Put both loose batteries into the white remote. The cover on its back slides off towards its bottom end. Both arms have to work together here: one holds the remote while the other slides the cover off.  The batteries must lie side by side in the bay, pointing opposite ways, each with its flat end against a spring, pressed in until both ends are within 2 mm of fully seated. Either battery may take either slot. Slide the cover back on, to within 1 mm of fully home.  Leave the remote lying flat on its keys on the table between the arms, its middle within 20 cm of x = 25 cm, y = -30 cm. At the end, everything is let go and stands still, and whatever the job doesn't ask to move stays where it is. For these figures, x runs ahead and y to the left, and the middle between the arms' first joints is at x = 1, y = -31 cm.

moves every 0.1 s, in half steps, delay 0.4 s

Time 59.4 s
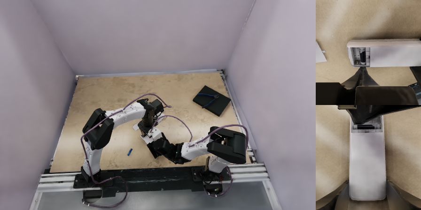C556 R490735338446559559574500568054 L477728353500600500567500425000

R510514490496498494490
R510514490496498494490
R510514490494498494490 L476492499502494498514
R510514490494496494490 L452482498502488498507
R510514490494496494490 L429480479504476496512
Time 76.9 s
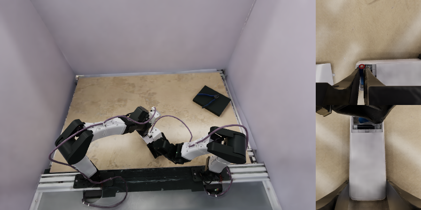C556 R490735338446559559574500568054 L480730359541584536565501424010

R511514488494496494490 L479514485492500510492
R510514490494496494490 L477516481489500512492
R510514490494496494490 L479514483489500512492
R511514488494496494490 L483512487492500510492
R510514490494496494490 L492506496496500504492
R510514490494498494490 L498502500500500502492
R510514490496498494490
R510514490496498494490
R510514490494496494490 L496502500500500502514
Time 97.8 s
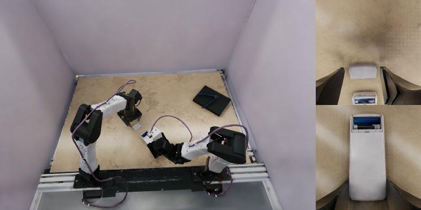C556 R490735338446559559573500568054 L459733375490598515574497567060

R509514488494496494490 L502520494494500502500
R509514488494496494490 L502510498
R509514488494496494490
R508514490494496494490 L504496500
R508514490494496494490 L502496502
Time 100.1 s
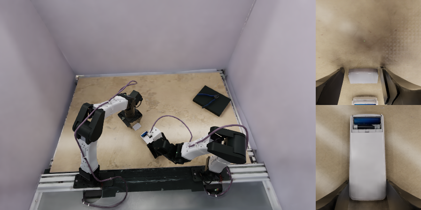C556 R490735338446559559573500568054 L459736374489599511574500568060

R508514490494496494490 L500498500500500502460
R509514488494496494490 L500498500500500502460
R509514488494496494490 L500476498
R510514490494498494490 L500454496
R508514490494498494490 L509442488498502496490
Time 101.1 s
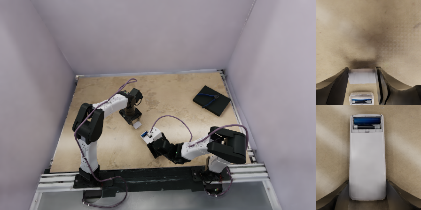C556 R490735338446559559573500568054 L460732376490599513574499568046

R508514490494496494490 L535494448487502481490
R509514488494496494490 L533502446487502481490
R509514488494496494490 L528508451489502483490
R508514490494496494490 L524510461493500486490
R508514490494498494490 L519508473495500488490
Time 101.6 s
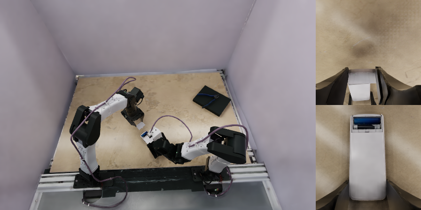C556 R490735338446559559573500568054 L466727370501600509574493567046

R510514490494498494490 L515504481496500490490
R510514490496498494490 L511504484498500492490
R508514490494496494490 L507510484498500494490
R509514488494496494490 L505516484
R508514490494496494490 L503518484
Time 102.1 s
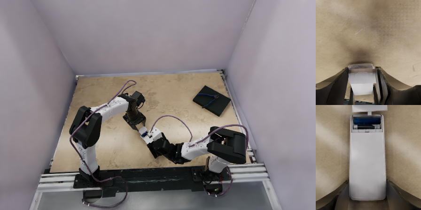C556 R490735338446559559573500568054 L470729364507600503574493566046

R509514488494496494490 L505514486
R508514490494496494490 L503512484
R510514490494498494490 L503508484
R510514490494498494490 L501508482
R510514490496498494490 L501508480
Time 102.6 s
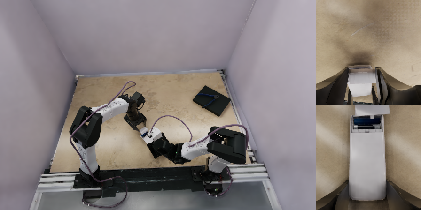C556 R490735338446559559573500568054 L471731365509600504574491567046

R508514490494496494490 L501508480
R509514488494496494490 L501506484
R508514490494496494490 L502500492
R508514490494496494490 L502496498
R508514490494496494490
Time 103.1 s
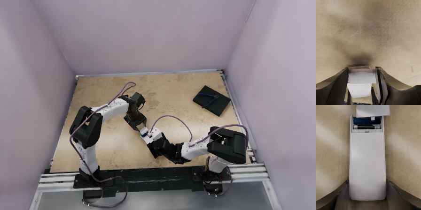C556 R490735338446559559573500568054 L471732364509600503574491567046

R510514490496498494490
R510514490496498494490
R510514490496498494490
R508514490494496494490
R510514490494498494490
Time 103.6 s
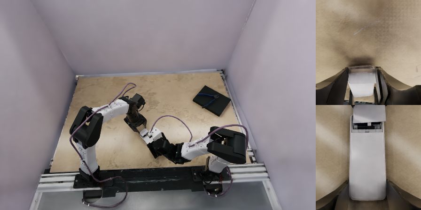C556 R490735338446559559573500568054 L471732363510600502574491567046

R510514490494498494490
R509514488494496494490
R508514490494496494490
R508514490494496494490
R509514488494496494490 L500506498
R509514488494496494490 L502510498
R510514490494498494490 L502514498
R510514490494498494490 L504516500
R510514490494498494490 L504514500
R509514488494496494490 L502512502
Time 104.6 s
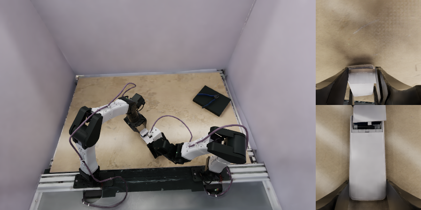C556 R490735338446559559573500568054 L471732362510599502574491567046

R509514488494496494490 L502510502
R509514488494496494490 L500508502
R508514490494496494490 L500508502
R508514490494496494490 L500508500
R508514490494496494490 L500508500
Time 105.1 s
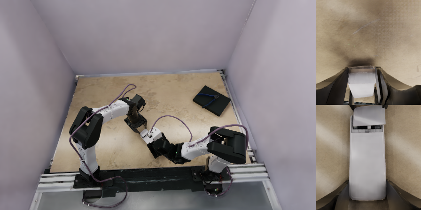C556 R490735338446559559573500568054 L472733362510599503574490566046

R510514490496498494490 L500508500
R510514490496498494490 L498508500
R510514490496498494490 L498508500
R508514490494496494490 L498508500
R510514490494498494490 L498508498
R510514490494498494490 L498506500
R509514488494496494490
R509514488494496494490
R509514488494496494490
R509514488494496494490
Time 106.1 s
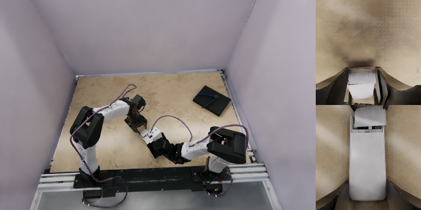C556 R490735338446559559573500568054 L472734362510599503574491567046

R508514490494496494490 L492500494498500502490
R508514490494496494490 L487502487494500506490
R508514490494496494490 L487502487494500506490
R510514490496498494490 L483502485494500508490
R510514490496498494490 L479502481492500510490
R510514490496498494490 L479502481492500510490
R510514490494498494490 L481502485494500508490
R510514490494498494490 L484502489496500508490
R510514490494498494490 L488502493498500504490
R508514490494496494490 L494500498500500502490
R508514490494496494490 L498500502500500500490
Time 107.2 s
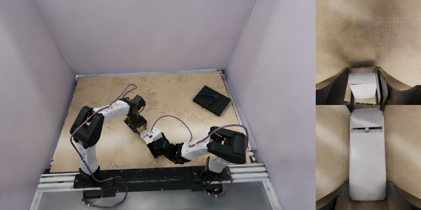C556 R490735338446559559573500568054 L471734361509600501574493567046

R508514490494496494490
R509514488494496494490
R510514490494498494490
R510514490496498494490 L496500498
R508514490494498494490
R509514488494496494490
R508514490494496494490
R509514488494496494490
R509514488494496494490 L498500500500500500515
R508514490494498494490 L498500500500500500515
R508514490494496494490 L500500500500500500515
R508514490494496494490
R509514488494496494490
R510514490494498494490
R510514490496498494490
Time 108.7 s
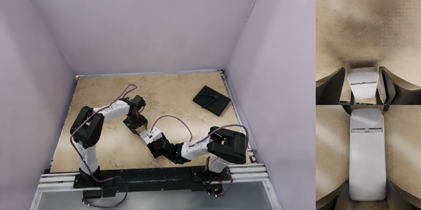C556 R490735338446559559573500568054 L471734361509600501574493567060

R510514490494498494490 L496500504
R509514488494496494490 L492500510
R508514490494496494490 L487500513
R509514488494496494490 L487500513
R509514488494496494490 L487502515498502504500
R508514490494496494490 L489502517492502508500
R508514490494496494490 L493500516492502508500
R508514490494498494490 L495494518496502506500
R510514490496498494490 L495488512
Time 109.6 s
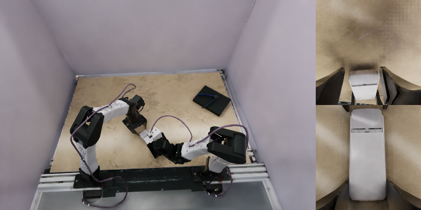C556 R490735338446559559573500568054 L470735362508600500574493567060

R510514490496498494490 L498486510
R508514490494496494490 L499486514
R510514490494498494490 L499486516
R510514490494498494490 L499488514
R509514488494496494490 L498494508
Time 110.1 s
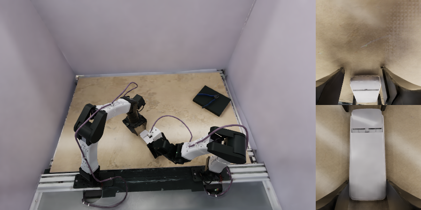C556 R490735338446559559573500568054 L469737362505600495575500566060

R509514488494496494490 L496498502
R509514488494496494490
R509514488494496494490
R508514490494496494490
R508514490494498494490
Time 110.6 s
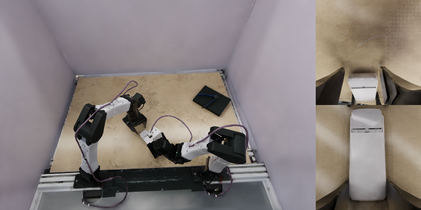C556 R490735338446559559573500568054 L469735364505600496575499566060

R508514490494496494490 L502500502500500498460
R508514490494498494490 L502498502500500498460
R509514488494496494490 L506498494500500500469
R508514490494498494490 L513498489
R509514488494496494490 L519498481498500502500
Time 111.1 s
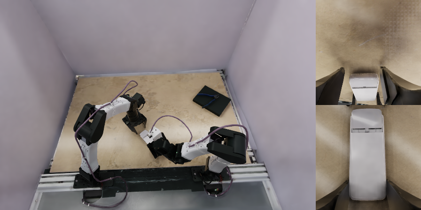C556 R490735338446559559573500568054 L468735364505600496575499566050

R509514488494496494490 L521498477
R509514488494496494490 L525498473496498502500
R508514490494496494490 L525498471
R508514490494496494490 L525498471496498502500
R508514490494498494490 L526496469496498502500
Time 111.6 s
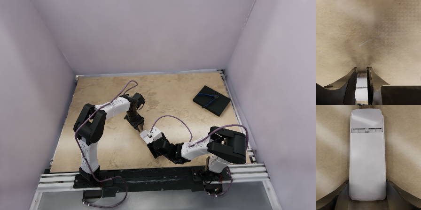C556 R490735338446559559573500568054 L469735364504600496575499566019

R510514490496498494490 L534494452486500497500
R510514490496498494490 L543490434479504489500
R508514490494496494490 L552486416469506482500
R508514490494496494490 L561482401461508478500
R508514490494498494490 L561482403461506478500
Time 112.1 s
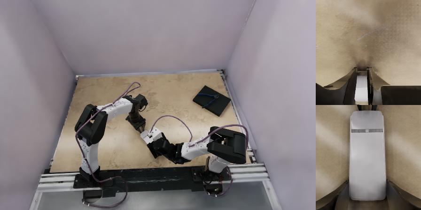C556 R490735338446559559573500568054 L470735362501600497575501566019

R506514490496496494490 L554484409465506480500
R506514490496496494490 L539488436477504487500
R506514492496498494490 L528492455484502491500
R506514492496498494490 L519496471490500496500
R506514492496498494490 L519496475492500496500
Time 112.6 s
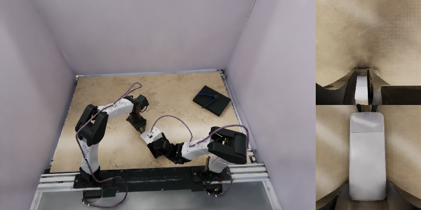C556 R491735338446560559573500568054 L471735361501600496575502566019

R506514494496498494490 L511496484494500496500
R506514494496498494490 L504496492496500496500
R506514494496498494490 L500496498
R506514492496498494490 L496498502
R506514492496498494490 L498498502498500494500
R506514492496498494490 L496498504
R506514494496498494490 L494500506
R506514494496498494490 L494500508
R506514494496498494490 L494500510500502494500
R506514492496498494490 L498500508
R506514492496498494490 L502500504
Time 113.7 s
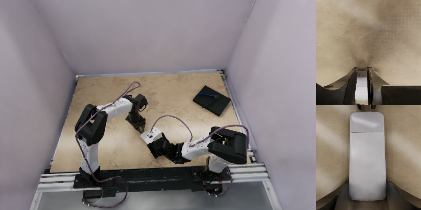C556 R491735338446560559573500568054 L470735362502600496574501567019

R506514492496498494490 L508500500
R506514494496498494490 L510500500
R506514494496498494490 L510500500
R506514494496498494490 L510500500
R506514494496498494490 L508500500
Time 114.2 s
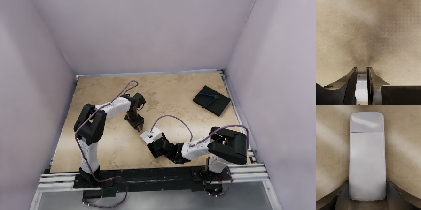C556 R491735338446560559573500568054 L468734363502600496574501567019

R506514494496498494490 L506500500
R506514492496498494490
R506514492496498494490
R506514492496498494490
R506514494496498494490
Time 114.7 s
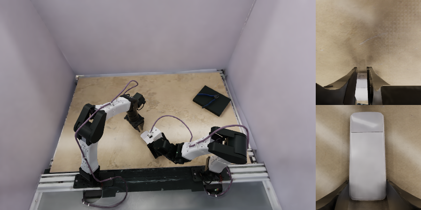C556 R491735338446560559573500568054 L469734364504600496575500566019

R506514494496498494490
R506514494496498494490
R506514492496498494490
R506514492496498494490
R506514492496498494490
R506514494496498494490
R506514494496498494490
R506514494496498494490
R506514492496498494490
R506514492496498494490
R506514492496498494490
R506514494496498494490
R506514494496498494533 L494480504500500502510
R506514494496498494533 L488458509500500502510
R506514492496498494531 L483438513500500500518
R504514490494496496500 L483420523502500500511
R513500481494496496500 L479412523504500498519
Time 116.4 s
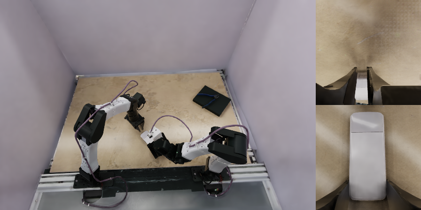C556 R491735338446560559573500568054 L469734364505600496575499566021

R521484471494496496500 L479406519502500500512
R530464461496496496500 L477404515502500500519
R532442455 L477402515502500500511
R524424463 L482424507502500498508
R509408476503504512500 L484446499
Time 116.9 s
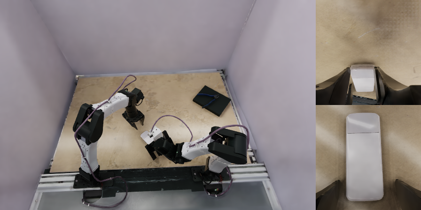C556 R492735338447561560575499567085 L467727367504600495575500566045

R494408492505508518500 L488466493
R480404499507510524500 L492470498
R470404505509510528500 L496472502
R464404506509508530500 L496472504
R460406508508508532500 L498472506506498498500
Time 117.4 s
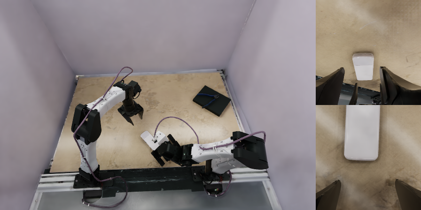C556 R504731328454571553569492572085 L464717369504600494575501566060

R455408510508510534500 L500478506
R453412510510508535500 L500488504
R451412510510508535500
R449412512510508537500 L500506500
R449410512510510539500 L500506500
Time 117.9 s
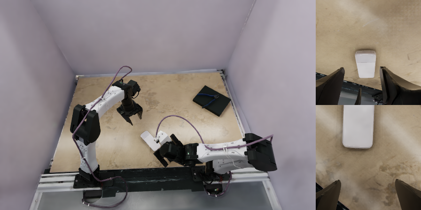C556 R507726326456573552569490572085 L464713369504600496575499566060

R447416513510510539500 L500506500
R447420513508510538500 L500506500
R445424515508508538500 L500506500
R443426515508508538500 L500506500
R441426517510508541500 L500506500
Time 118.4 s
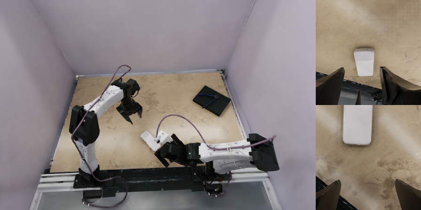C556 R508723325457574552569489572085 L464713369505600497575498566060

R441426517510508541500 L500506500
R443430515508508538500 L500506500
R451446512506506532500 L500506500
R464466508505502522500 L500504500
R476484505503500514500 L500504500
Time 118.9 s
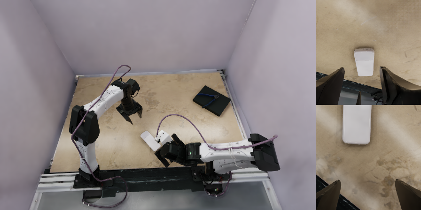C556 R508722325457573553570490571085 L464713369505600497575498566060

R484492501502500510500 L500504500
R490496500 L500504500
R496500500 L500504500
R500506498 L500504500
R504506498 L500504500
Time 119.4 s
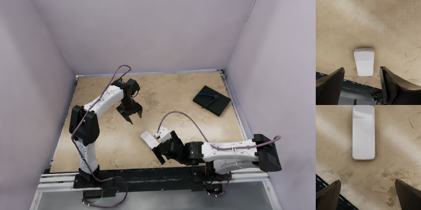C556 R502714327449564557573497568085 L464713369505600497575498566060

R504508498
R506508498
R506508498
R506508498
R504508498
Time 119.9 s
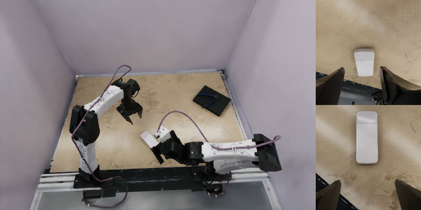C556 R501713327447562557573499568085 L464713369505600497575499566060

R504508498
R504508498
R504508498
R504506498
R502504500
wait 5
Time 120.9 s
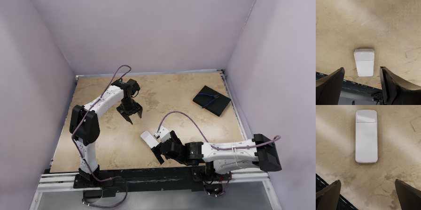C556 R501713327447563557573499568085 L464713369505600496575499566060

hold
hold
hold
hold
hold
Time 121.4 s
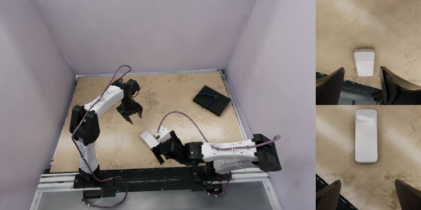C556 R501714327448563557573499568085 L464713369505600496575499566060

hold
hold
hold
hold
hold
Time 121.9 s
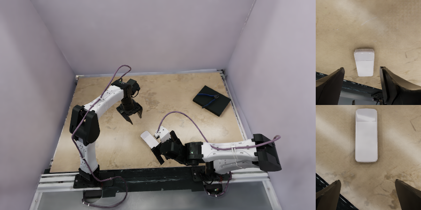C556 R501714327447563557573499569085 L464713369505600496575499566060

done
